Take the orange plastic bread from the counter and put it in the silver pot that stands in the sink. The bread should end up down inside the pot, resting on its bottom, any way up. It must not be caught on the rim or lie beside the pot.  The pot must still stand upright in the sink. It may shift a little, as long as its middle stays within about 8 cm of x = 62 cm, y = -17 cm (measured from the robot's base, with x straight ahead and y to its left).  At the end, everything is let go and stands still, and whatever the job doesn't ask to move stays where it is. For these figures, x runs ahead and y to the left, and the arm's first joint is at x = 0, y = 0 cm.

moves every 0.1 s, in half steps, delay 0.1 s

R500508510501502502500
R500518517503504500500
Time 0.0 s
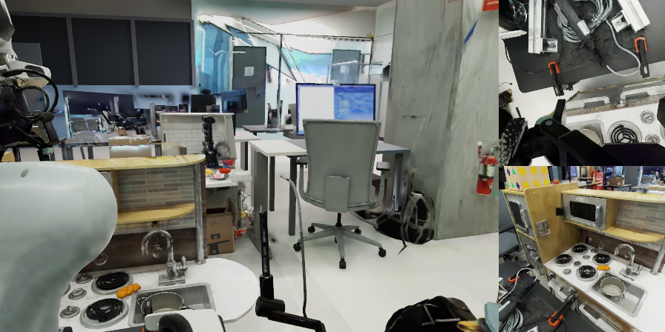C512 R396540406525596484403525502089e429448312

R501544544510510503500
R502568570514516505500
R507598600518522504495
R510618617519526506495
R509632630522530506492
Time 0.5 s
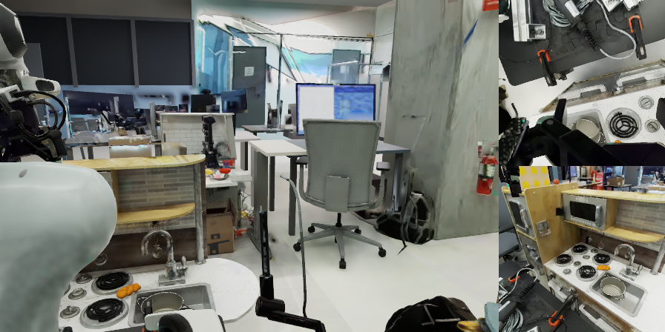C512 R396553421519598492403520513083e428447323

R506638635522530506495
R503638638522532506491
R500638637522532506495
R495636638523532508492
R492634643523530508495
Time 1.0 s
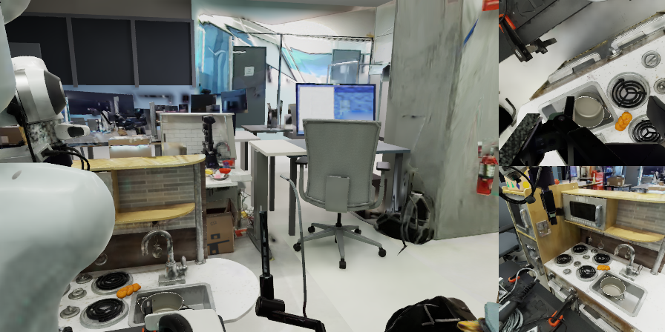C512 R398576441515599503406513532074e426449345

R493634648523530511490
R495636651523532511494
R498640651523532511490
R499642650523532511495
R497646647524532509492
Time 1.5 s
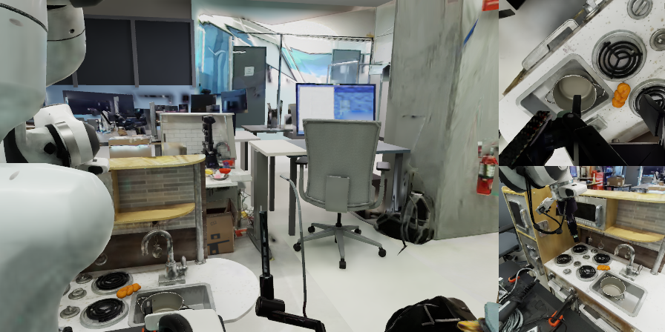C512 R399601468510598517414500551058e426462376

R494650646524530509495
R495652641525530507500
R495656638526530505500
R499648623521522504500
R500638607516514501500
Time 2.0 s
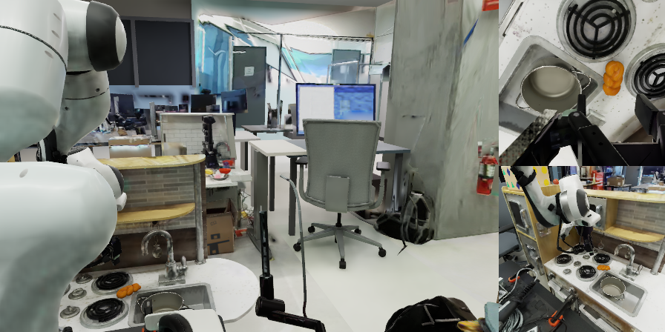C512 R400625486509596527424489564053e422480395

R499606583510506500500
R500576564509504498500
R499542546506502498500
R499518533506502498500
R498504524
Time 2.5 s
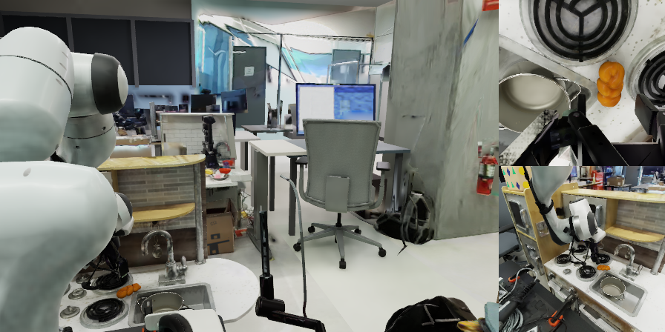C512 R400640495509595529426487566053e418496404

R500498517
R500498513
R500500510
R500502507
R501502504
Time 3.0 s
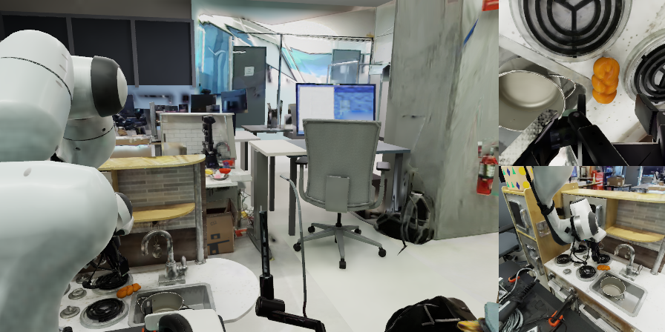C512 R399640497509595530426486566053e418497404

R502502503
hold
hold
hold
hold
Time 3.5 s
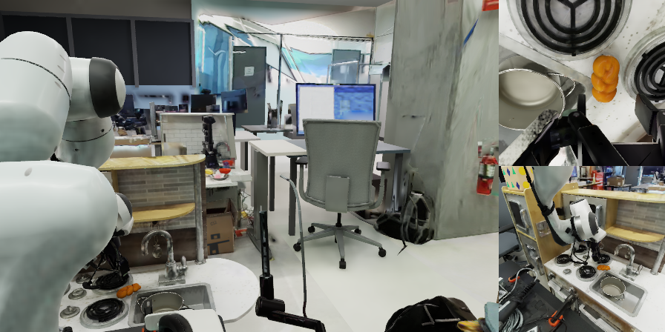C512 R400640497510595531426486566053e417498404

hold
R500506503500496500500
R503514508500494500500
R506528515500488500500
R509538523500484500500
R513554530498482501500
R511564534500482503500
R508568534500486503500
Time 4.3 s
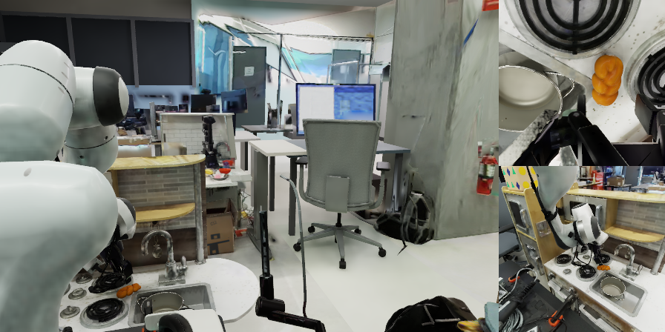C512 R402647500509594532422487561053e418504407

R501568532500490503500
R496558528500492503500
R492546523500494503500
R493534520500494503500
R495524516498496504500
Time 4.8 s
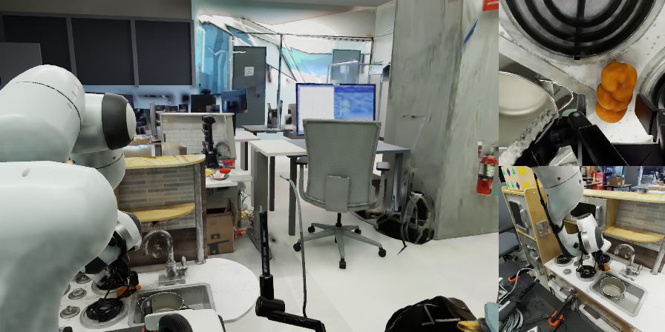C512 R403656503509594532421487560053e419513409

R496518515
R497514512
R499510508
R499508506
R497504502
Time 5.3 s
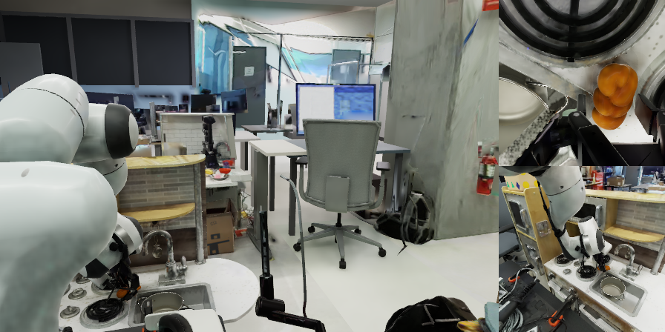C512 R402659505508594533421486559053e420517410

hold
R497502500497496502460
R499502498497496502460
R500502500497498502460
R500504497496500501460
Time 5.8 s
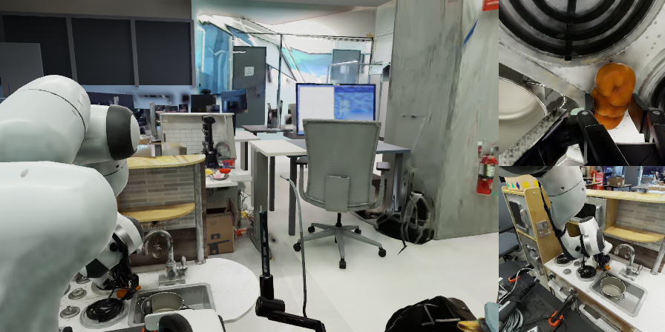C512 R402658506506594533420485558039e421517410

R500504497497500500462
R499504496499500498462
R500494493499500498462
R499484488
R496458481
R495434474
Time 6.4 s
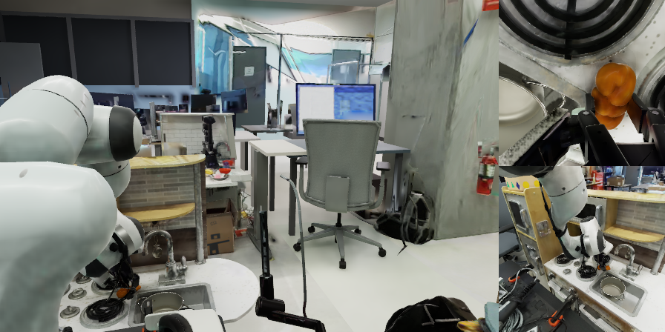C512 R402658506505595532420485558039e422516410

R497424470
R499422466
R502436466
R505454469
R506468471
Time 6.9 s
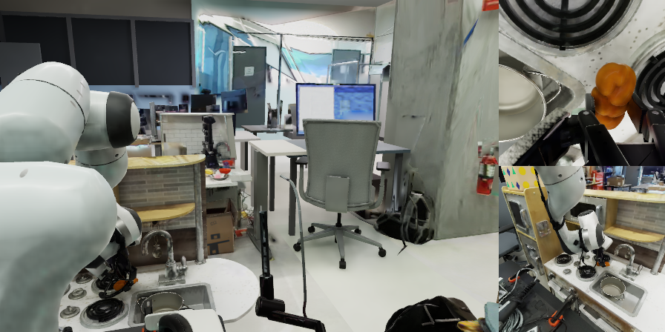C512 R400650504505594532420485557039e421510409

R507476475
R506480478
R506478481
R505478484
R506484488
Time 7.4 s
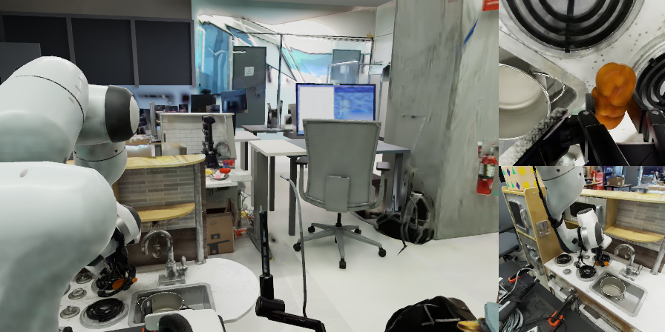C512 R400649503505595532419485557039e421508408

R506492491
R504500495
R502504499
R500506503
R499504506
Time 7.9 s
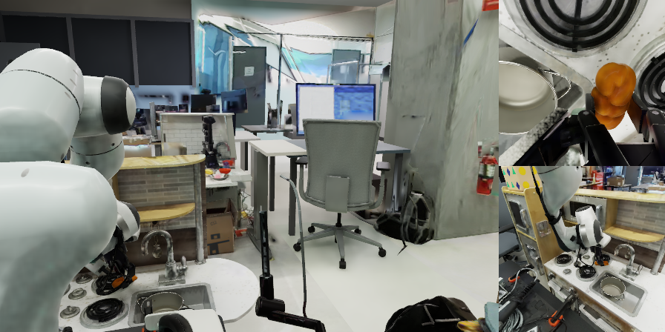C512 R401647501507595531420486558039e420505407

R499504506
R498504507
R498504507
R498504507
R498504507
R498504507
R511504502
R526502498
R564502485491500502490
R597500470481502504490
R628508455469500505490
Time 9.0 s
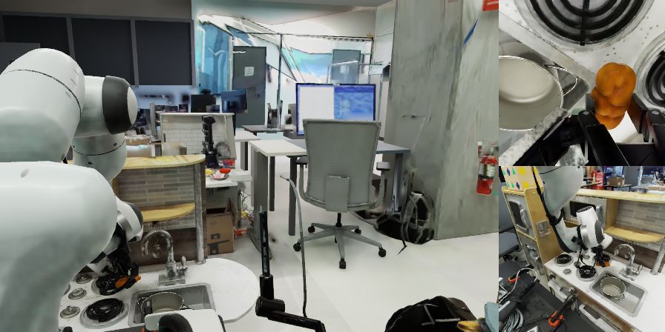C512 R410648500508596528421488560039e428505407

R645514444462500509490
R621534445460500510490
R589556449460500510490
R541582462470498510490
R504602479479496508490
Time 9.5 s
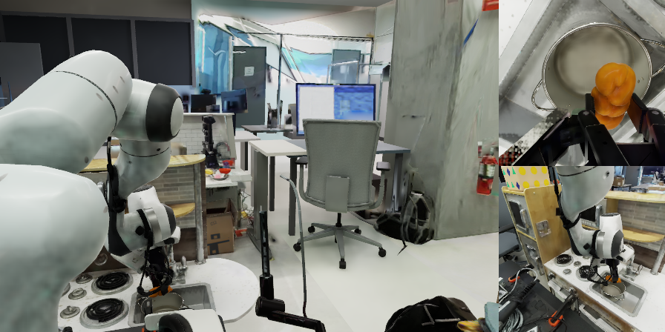C512 R433654492506599510423499563039e443508408

R485600494488496507490
R481592502490496507490
R485570506494498505490
R488550511496498505490
R491528512
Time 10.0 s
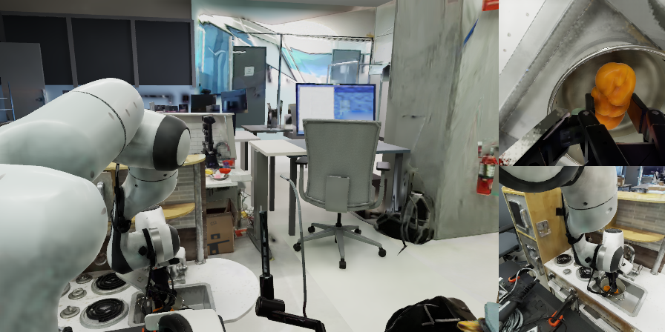C512 R432671490504600506422500563039e445519410

R493512510
R492504509
R492500506
R491500504495496504514
R491500502495496504512
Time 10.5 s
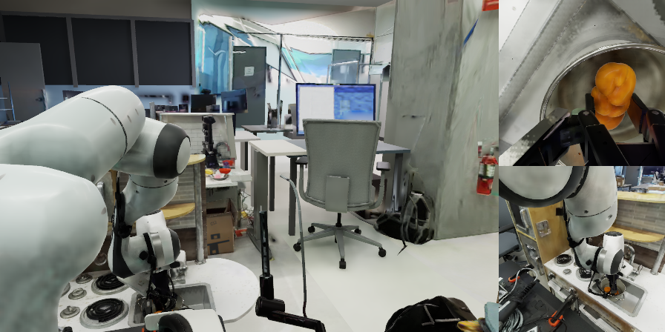C512 R433671491504600506422499563039e445522410

R492502499495498504512
R494502499497498502506
hold
hold
R502488499
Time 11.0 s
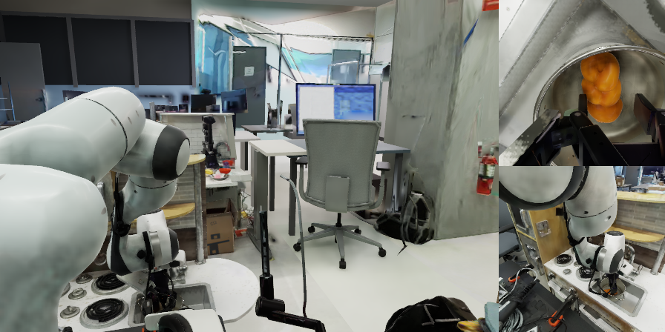C512 R431672492502600505421499562051e445522411

R502476499
R503442498
R504408495
R506370485499500498517
R509344471497500500517
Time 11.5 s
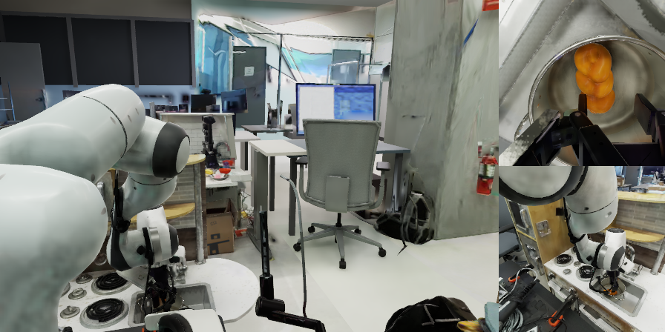C512 R431665495502600506421498562055e445517410

R510338453496500498534
R512344439494500499526
R513376433494500499517
R512406436496500501508
R511442444
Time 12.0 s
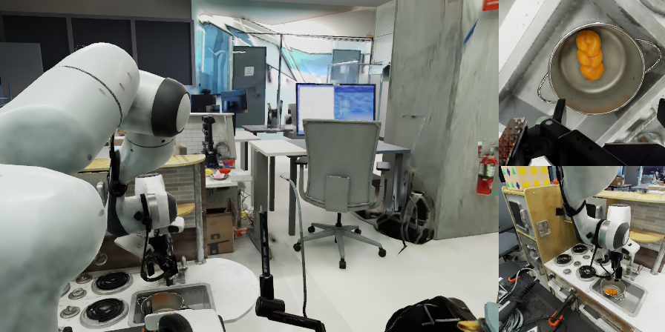C512 R432641492502600505421499562089e447499405

R508466454
R505480464
R503486470
R502486476
R500490483
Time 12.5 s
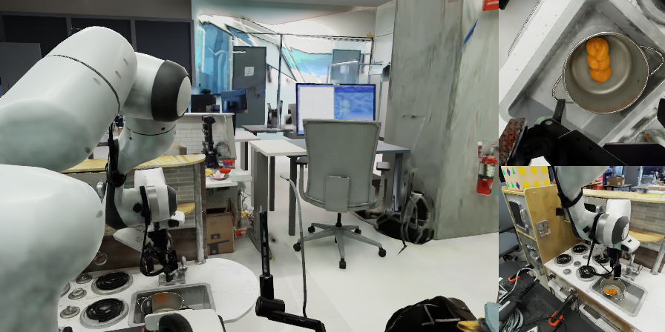C512 R433639488502600504421500562089e447494403

R500494490
hold
R498502504
R498506507
R498506507
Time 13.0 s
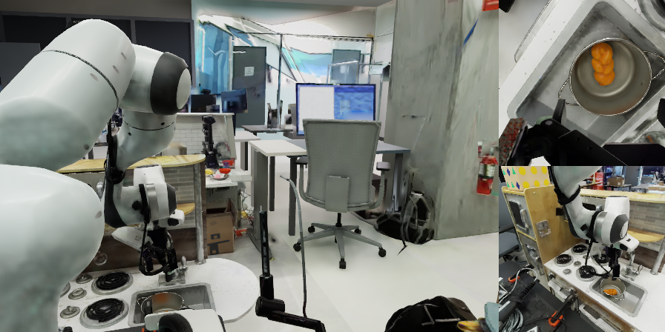C512 R433637486502600504421499562089e448492402

R499506506
R499506506
R501506504
R501506504
R501506504
R501506504
R501506504
R501504504
R502502506
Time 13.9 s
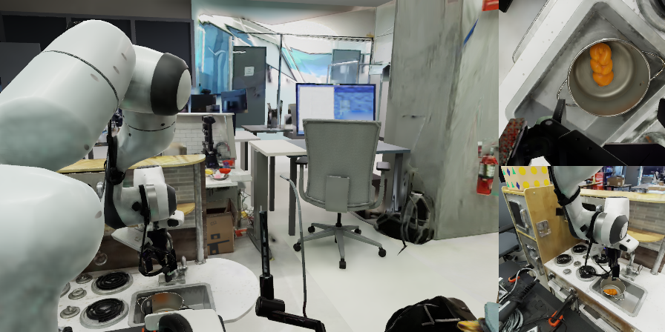C512 R432638486502600504421499562089e448492402

R502500506
R502500506
hold
hold
hold
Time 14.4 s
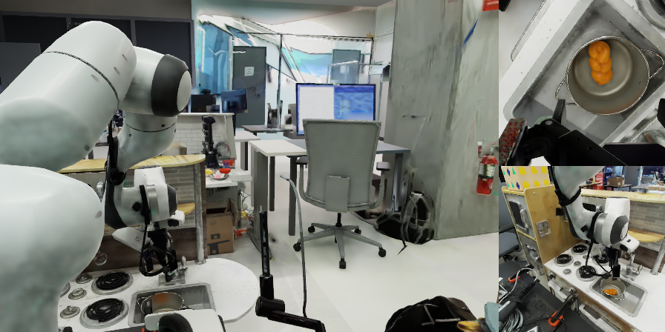C512 R432638487502600505421499562089e448492402

hold
hold
hold
hold
hold
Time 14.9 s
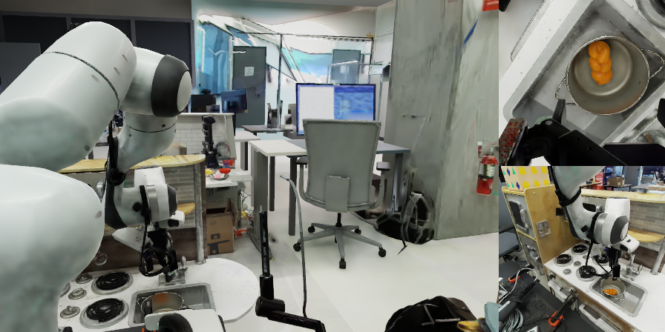C512 R432638487502600505422498562089e448493402

hold
hold
hold
hold
hold
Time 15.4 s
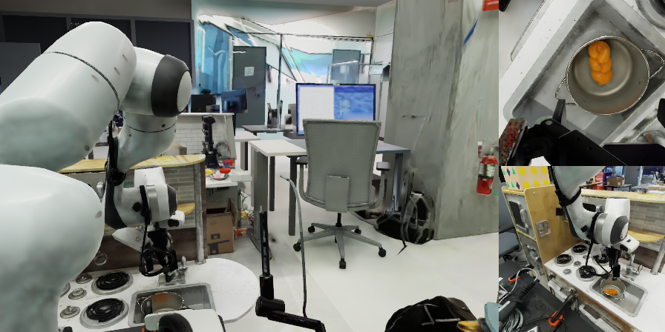C512 R432638487502600505422498562089e448493402

hold
hold
hold
hold
hold
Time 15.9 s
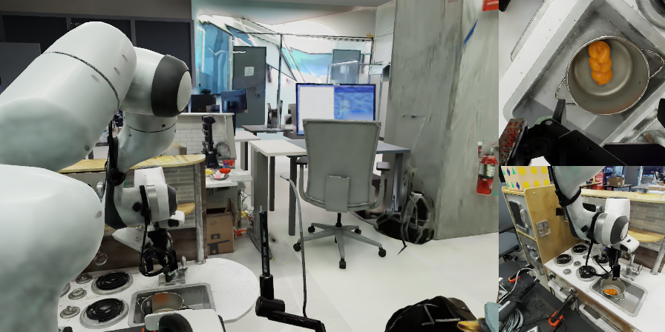C512 R432638487502600505422498562089e448493402

done
